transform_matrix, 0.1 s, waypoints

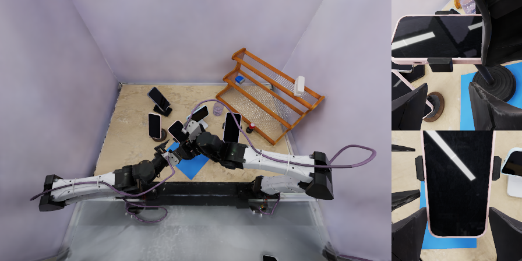R 188 37 213, 61 64 -47, 74 -67 7, 75. L 173 114 200, 82 -55 -14, -54 -68 -50, 51. Camera -108 12 855, 48 0 -88, 0 -100 1
right matrix: 0.267 0.744 0.613 0.188 0.388 -0.665 0.638 0.037 0.882 0.068 -0.466 0.213; gripper: 0.075
left matrix: -0.177 -0.544 0.820 0.173 -0.484 -0.677 -0.554 0.114 0.857 -0.495 -0.143 0.200; gripper: 0.051

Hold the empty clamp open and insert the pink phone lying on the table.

right matrix: 0.268 0.787 0.556 0.175 0.399 -0.616 0.679 0.045 0.877 0.039 -0.479 0.211; gripper: 0.034
left matrix: -0.183 -0.545 0.818 0.173 -0.436 -0.701 -0.564 0.112 0.881 -0.460 -0.109 0.211; gripper: 0.052
